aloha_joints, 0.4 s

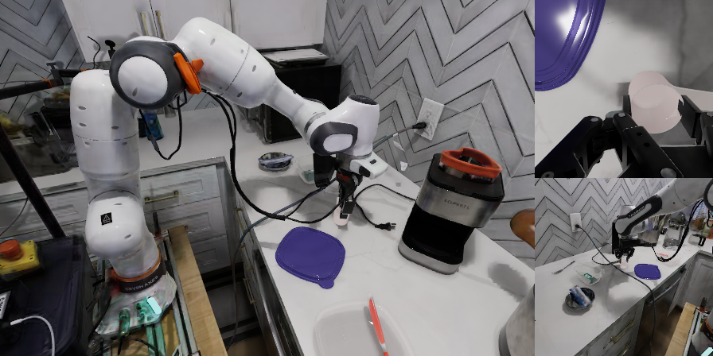R joints -1 12 -12 -115 4 128 18, 582 -119 46, 0 0 -100, 54 84 0, 48. Camera 120 -563 592, 35 74 -57, 90 -44 -2
[-0.011, 0.204, -0.202, -2.003, 0.062, 2.232, 0.313, 0.54]

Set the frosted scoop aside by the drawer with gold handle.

[-0.007, 0.203, -0.205, -2.004, 0.062, 2.232, 0.313, 0.44]
